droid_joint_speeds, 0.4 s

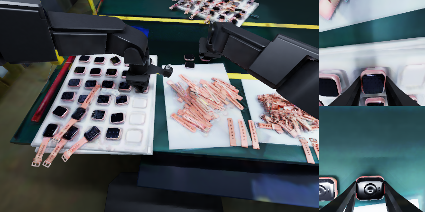R joints -60 19 67 -53 -65 -34 60, 748 -193 14, 36 -2 -93, -7 -100 0, 43. L joints 79 -25 -103 83 67 -36 -66, 548 87 49, 0 -1 -100, -99 15 0, 37. Torso joints 140. Base. Camera 219 26 464, 51 0 -86, 0 -100 0

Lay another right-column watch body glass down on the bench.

[-0.01, 0.00, 0.00, 0.01, 0.01, -0.02, 0.00, 0.43, 0.00, 0.00, 0.00, -0.01, 0.00, -0.01, 0.00, 0.74, 0.000, 0.000, 0.000, 0.000]
